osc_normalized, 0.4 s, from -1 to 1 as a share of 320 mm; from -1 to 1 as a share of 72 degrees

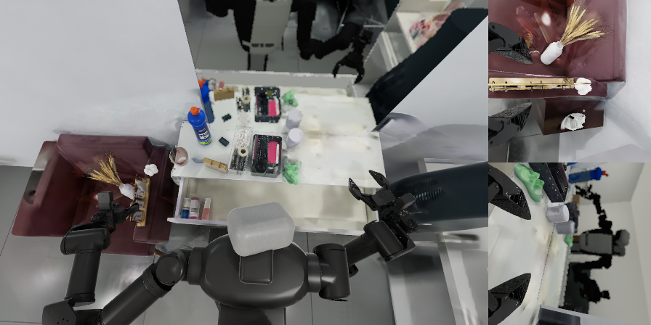R 377 -436 126, 88 39 -26, 40 -92 0, 92. L 227 616 -91, 54 8 -84, 7 -100 -5, 70. Camera 58 32 1018, 36 2 -93, 6 -100 0

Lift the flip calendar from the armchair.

[0.000, 0.000, 0.000, 0.000, 0.000, 0.000, -1.00, 0.035, -0.002, -0.058, 0.001, -0.001, 0.007, -0.07]
